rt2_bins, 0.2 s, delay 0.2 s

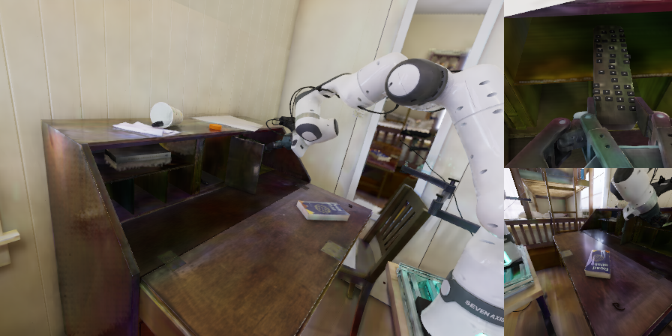R 684 -496 164, 83 -24 -51, -28 -96 -2, 42. Camera 349 594 448, 32 -89 -33, -91 -39 16

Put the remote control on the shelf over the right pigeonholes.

0 145 122 127 128 128 129 250
